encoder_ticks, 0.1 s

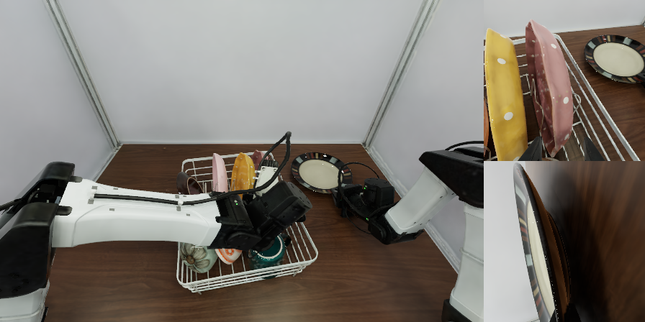R joints 9 118 32 63 -5 89, 434 -318 20, 89 22 -39, -38 -8 -92, 4. L joints -72 120 93 -17 -50 -38, 286 -62 160, 87 -20 -45, -21 -98 2, 33. Camera -87 5 582, 77 0 -63, 0 -100 0
2154,3387,2407,2762,1995,3063,4,1226,3417,3101,1856,1478,1613,33

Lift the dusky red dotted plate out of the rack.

2154,3387,2407,2762,1995,3063,0,1250,3447,3109,1901,1504,1641,33
